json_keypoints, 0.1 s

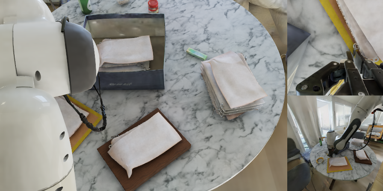R 584 225 26, 12 -2 -99, -42 90 -7, 14. Camera -10 -192 869, 55 10 -83, 5 -99 -9
{"arm": {"points": [569.5, 227.6, 145.3, 591.4, 210.1, 27.5, 577.3, 240.5, 25.1]}}

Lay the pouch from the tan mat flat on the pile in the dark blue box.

{"arm": {"points": [569.6, 227.6, 145.3, 588.6, 216.3, 27.0, 580.1, 234.4, 25.5]}}
